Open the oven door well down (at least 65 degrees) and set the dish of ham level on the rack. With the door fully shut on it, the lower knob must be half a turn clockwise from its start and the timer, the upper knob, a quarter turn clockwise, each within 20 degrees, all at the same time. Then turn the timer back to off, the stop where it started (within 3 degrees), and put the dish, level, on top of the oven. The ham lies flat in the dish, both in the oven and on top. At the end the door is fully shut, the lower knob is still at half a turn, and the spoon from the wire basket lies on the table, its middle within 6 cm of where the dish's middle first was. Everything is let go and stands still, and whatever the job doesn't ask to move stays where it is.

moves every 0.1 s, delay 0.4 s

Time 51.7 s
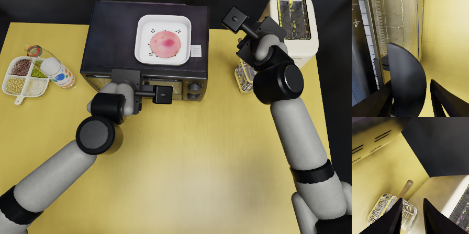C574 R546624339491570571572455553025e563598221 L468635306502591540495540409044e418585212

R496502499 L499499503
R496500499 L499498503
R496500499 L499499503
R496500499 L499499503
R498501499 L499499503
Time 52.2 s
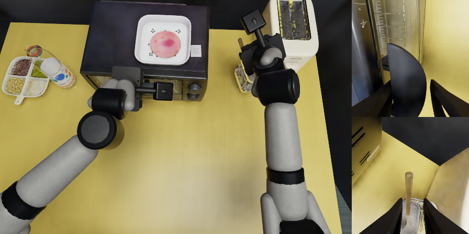C574 R548631339491568572588471538025e551604219 L468635307502592539495539408044e418585213

L499499503
L499499503
L499498503
L499499503
L499499503
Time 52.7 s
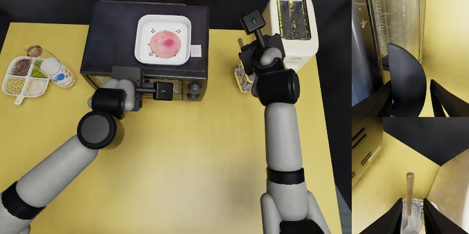C574 R547632339490569572588472539025e550603220 L468635307502592539495539408044e418584213

L499499503
L499499503
R500511506499501501500 L499496500
R501522511497501501500 L499494497
R502526514497502501500 L499488496
R504519515 L498485497
R500512515 L497483496
R499510513 L496482494
R501504508 L491478488
R502499504 L486476481
R503498502500501500474 L480479471
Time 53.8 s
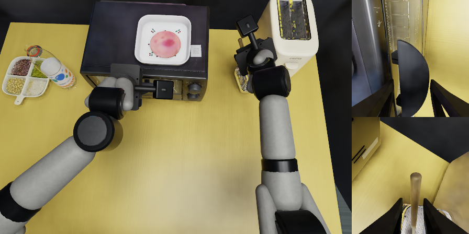C574 R546643343490571569588475539025e548600223 L468629306502591541495541409044e416582212

R503498502500501500474 L476485464
R502497503501501500487 L473494456e469462468
R503500501500501500490 L473497453e471416473
R500491502500501499490 L474497460
R497480505500500499490 L471489471501498503500
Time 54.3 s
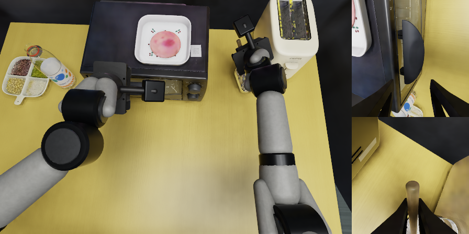C574 R546644345490571569588475539010e547598226 L463616297503591542495542409044e408570207

R494465508 L482486492503499502500
R490455510 L492496494
R492446510 L498500499
R494444508 L499501498e504490501
R494449507 L498501498e504488501
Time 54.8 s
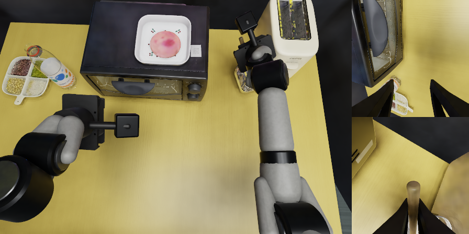C574 R546637347491572569589476538010e547595228 L453614280503591540496540409044e400544197

R497457506 L498499501
R500479502 L499497504
R501493500 L500502499
R501502499 L500502498
R501503498
